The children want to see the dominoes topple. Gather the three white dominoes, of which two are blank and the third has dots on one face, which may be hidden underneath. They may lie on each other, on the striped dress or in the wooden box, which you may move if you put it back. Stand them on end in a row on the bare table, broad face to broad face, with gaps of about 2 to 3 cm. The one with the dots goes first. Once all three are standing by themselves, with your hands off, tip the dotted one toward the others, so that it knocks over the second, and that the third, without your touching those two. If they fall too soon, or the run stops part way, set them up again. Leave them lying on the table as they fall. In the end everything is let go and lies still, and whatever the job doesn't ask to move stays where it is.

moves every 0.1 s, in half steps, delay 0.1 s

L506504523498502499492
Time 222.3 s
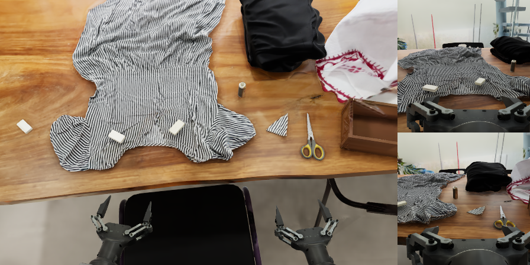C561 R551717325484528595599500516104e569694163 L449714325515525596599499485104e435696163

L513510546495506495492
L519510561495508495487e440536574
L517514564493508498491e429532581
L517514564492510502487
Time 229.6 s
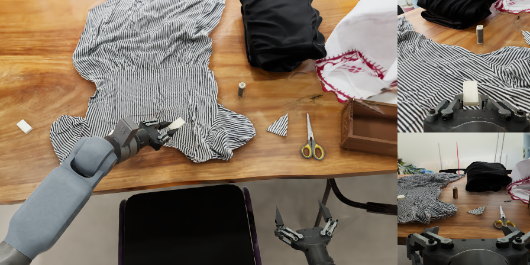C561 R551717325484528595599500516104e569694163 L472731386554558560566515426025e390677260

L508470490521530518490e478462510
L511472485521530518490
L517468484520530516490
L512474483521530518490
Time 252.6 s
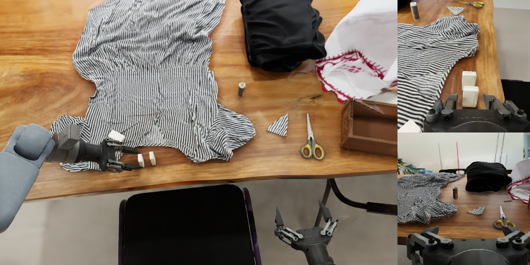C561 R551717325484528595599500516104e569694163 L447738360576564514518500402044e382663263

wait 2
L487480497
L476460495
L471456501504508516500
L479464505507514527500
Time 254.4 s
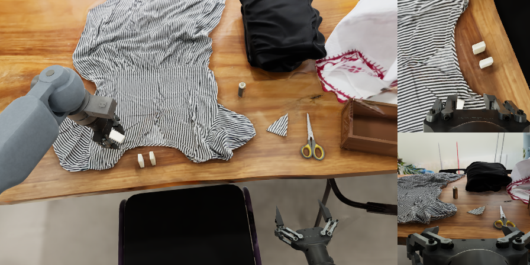C561 R551717325484528595599500516104e569694163 L433728370518598509480513403045e388641279

L493502520504514534500
L494504520504514534500e537470534
L494504520506512532500e534468529
L488504517507512531500
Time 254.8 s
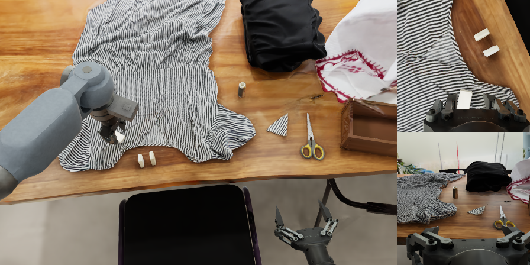C561 R551717325484528595599500516104e569694163 L431729374495599512467510406045e395637286

L496504509505508519500
L501508504503508520500
L494508508505510528500
L505508503502510518500e525478517
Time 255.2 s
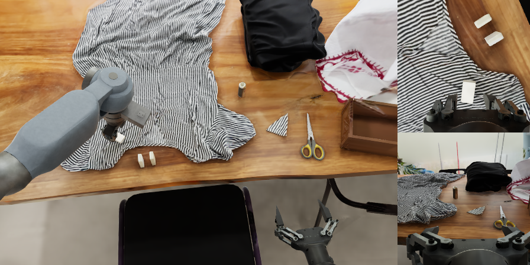C561 R551717325484528595599500516104e569694163 L428730378475595518459506409045e401634290

L502508500503508514500e520478514
L491506504505506519500
L504508499501506512500
L505504497
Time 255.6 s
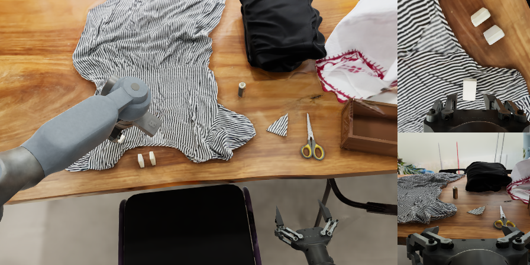C561 R551717325484528595599500516104e569694163 L428732379465591521454503411045e405631293

hold
hold
hold
hold
hold
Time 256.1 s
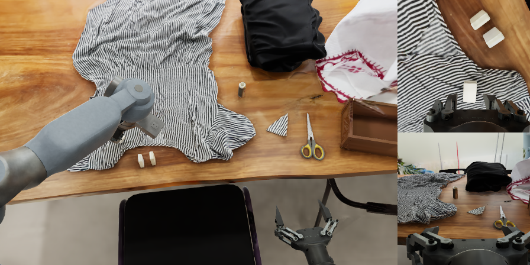C561 R551717325484528595599500516104e569694163 L429732378464591521453503412045e406632293

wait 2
L499506502
L497510503
L495512503
L497514503
L497514503498502500500e510492506
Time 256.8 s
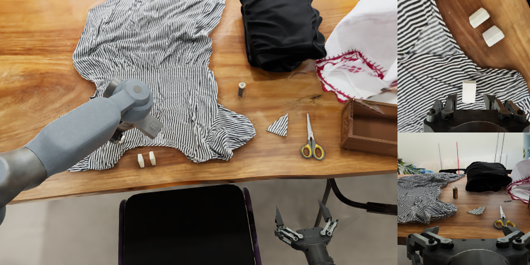C561 R551717325484528595599500516104e569694163 L428733379464591521453502412045e406632293

L497514503e512490505
L494508508
L496510507
L499512502
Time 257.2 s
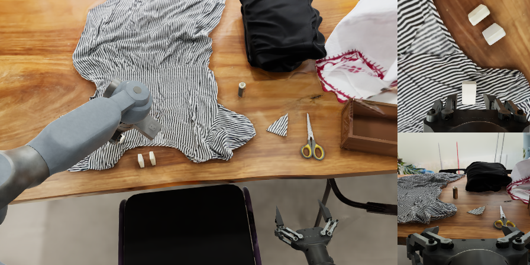C561 R551717325484528595599500516104e569694163 L426736379464591521452501412045e407631294

L498516500
L499516502
L499512502
L500508502e510492506
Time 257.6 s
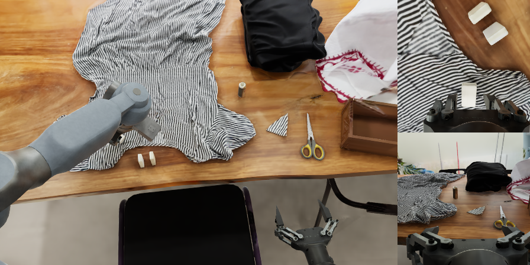C561 R551717325484528595599500516104e569694163 L426738379464591521452501412045e408633294

L501510504e510492506
L499504504
L499504502
L500502502500500498469
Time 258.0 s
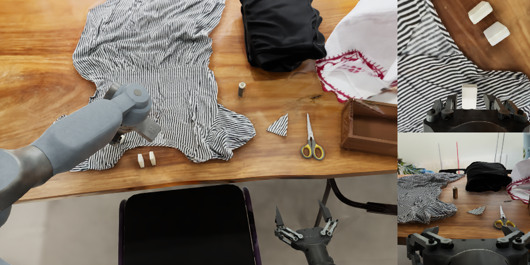C561 R551717325484528595599500516104e569694163 L425739380464591521452501412045e409632295

L500502502500500498469
L500500502500500500478
L500500502500500500490
L500500500500500500490
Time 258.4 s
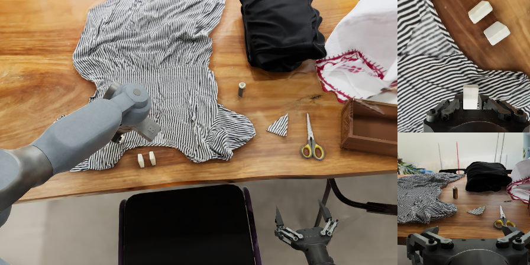C561 R551717325484528595599500516104e569694163 L425740380464591521452501412025e409631295

L502500500500500500490
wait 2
L502476500
L502452500
L502448501498496484490
L505460497495490470490
L503464495494486466490
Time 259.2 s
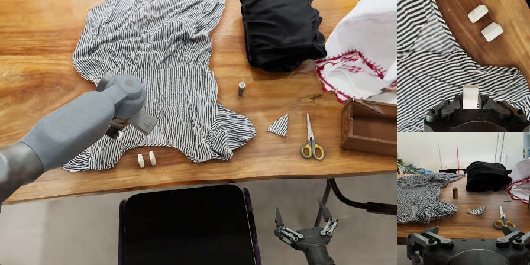C561 R551717325484528595599500516104e569694163 L426733379471594518454503411025e405628293

L508464492494488465490
L509466487495488464490
L507470486496486466490
L514474482496488466490
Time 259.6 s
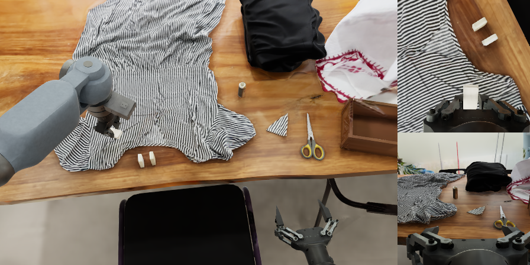C561 R551717325484528595599500516104e569694163 L428726376494599512464509407025e397627288

L516478480494490465490e465498473
L513484476494488465490e466500471
L507484480496488468490
L509490477496488466490
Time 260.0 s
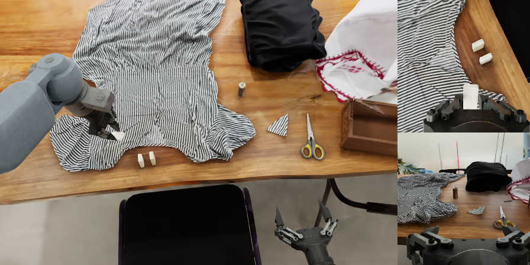C561 R551717325484528595599500516104e569694163 L431722371518598507474512404025e390628282

L519492475495488464490
L515498476494488466490
L511500479496488466490
L512506481495488464490
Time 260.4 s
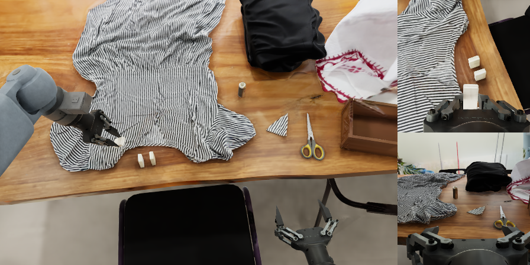C561 R551717325484528595599500516104e569694163 L435721366542591506486513402025e383632275

L506510480496488466490
L504514483494488466490
L505514486494486466490
L500520490494486466490
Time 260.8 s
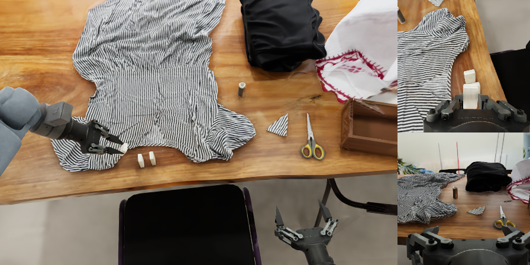C561 R551717325484528595599500516104e569694163 L438723361563577507497511401025e380639270

L500522490496486466490
L496526493496486466490
L496528493494486466490
L495530497494486468490
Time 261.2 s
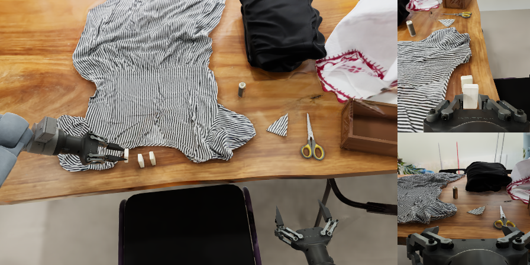C561 R551717325484528595599500516104e569694163 L439728359580559511508507401025e380648267

L496526501496488474490
L493520504498490482490
L495512505500494490490
L497512503499496494490
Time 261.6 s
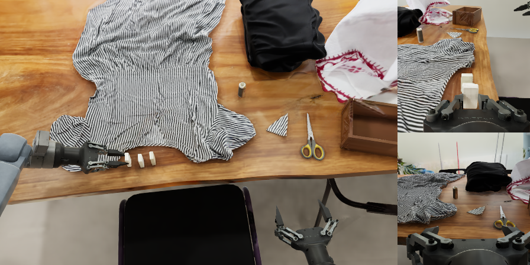C561 R551717325484528595599500516104e569694163 L439732358588545515516501401025e382656268

L499510504
L499512502
L499510504501498496490
L499506504
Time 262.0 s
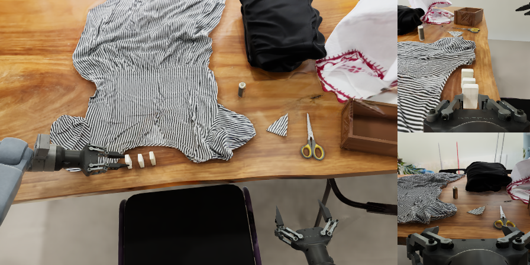C561 R551717325484528595599500516104e569694163 L439735358589543516517500401025e384659268

L497502503
L497496505
L499494504
L499494504
L499496504
L499496502
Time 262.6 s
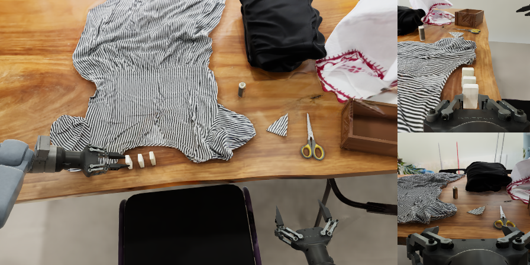C561 R551717325484528595599500516104e569694163 L439736358589542516518500402025e385660269

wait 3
L500502498
L497506495
L497508495
L497508497
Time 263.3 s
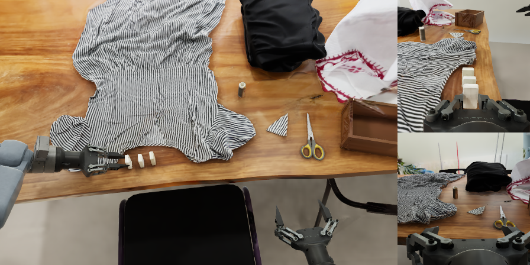C561 R551717325484528595599500516104e569694163 L438736358589542516518500402025e385660269

L498508499
L500510498
L502510500
L500510500
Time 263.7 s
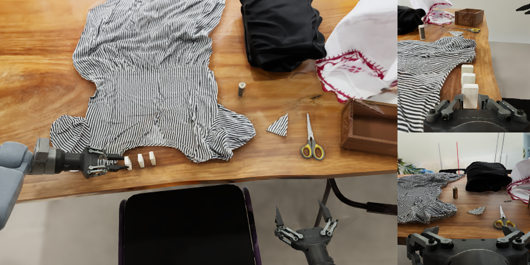C561 R551717325484528595599500516104e569694163 L438738358589542516518501402025e386661269

L500510500
L500512498
L500500500
L500500500500500500490
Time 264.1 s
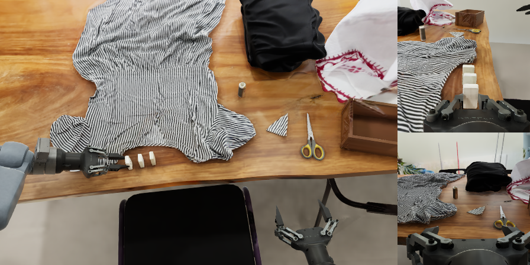C561 R551717325484528595599500516104e569694163 L438738358589541517518501402025e386661269

hold
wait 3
L504502499
L506500501
L504500501
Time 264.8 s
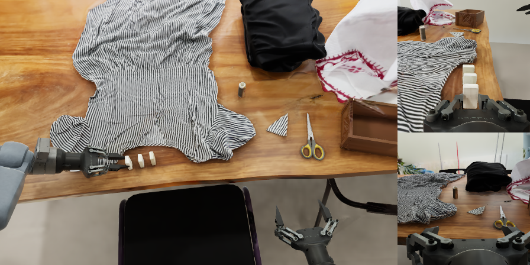C561 R551717325484528595599500516104e569694163 L438738358589541517518501402025e386661269

hold
L502500500500500500521
L500500500500500500521
L500500500500500500516
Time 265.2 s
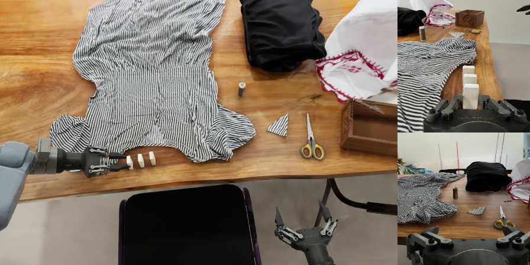C561 R551717325484528595599500516104e569694163 L439738358590541517518501402034e386661269

L500500500500500500505
hold
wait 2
L491496498
L485494497
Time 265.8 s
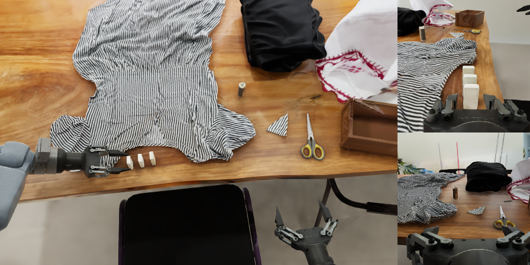C561 R551717325484528595599500516104e569694163 L439738358590541517518501402045e386661269

L481492498
L486494501
L488492503
L488490501
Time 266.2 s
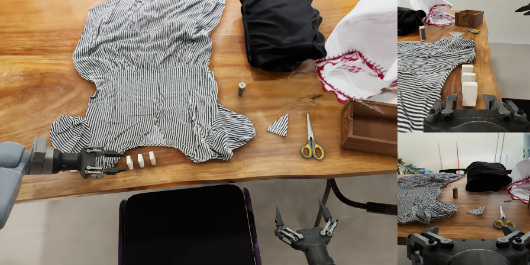C561 R551717325484528595599500516104e569694163 L436737357590541516518501402045e386661269

L486490501
L484492500
L490494502500500500460
L495496503500500500460
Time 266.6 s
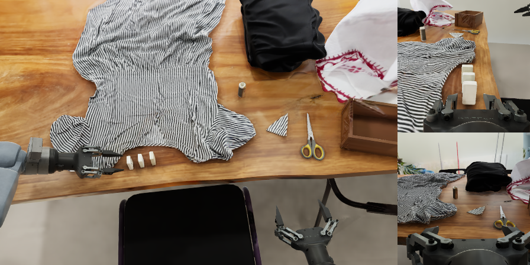C561 R551717325484528595599500516104e569694163 L434736357590541516517501402039e385661269

L499496504500498500467
L500496502500500500487
hold
hold
